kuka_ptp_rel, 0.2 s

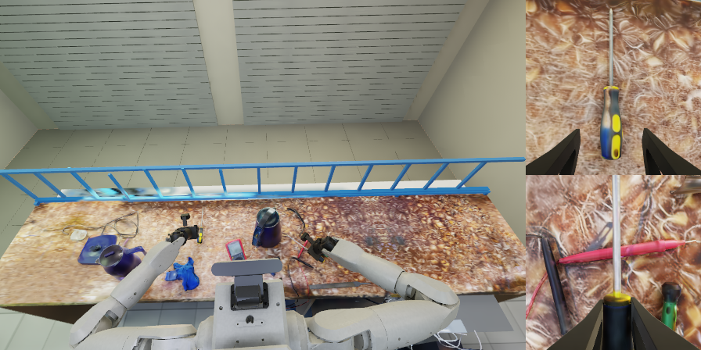R joints -40 -78 75 115 -58 -43 6, 438 -305 54, 25 27 -93, 73 -68 0, 21. L joints 13 64 -32 -110 95 33 -37, 573 336 119, 61 -11 -78, -1 -99 13, 49. Camera -55 -36 1352, 63 -2 -78, -5 -100 -2

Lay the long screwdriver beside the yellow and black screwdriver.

R: PTP_REL {A1 -1.12, A2 -1.34, A3 -0.96, A4 1.79, A5 -1.16, A6 -1.75, A7 0.47}
R: GRIP(0.0)
L: GRIP(50.4)
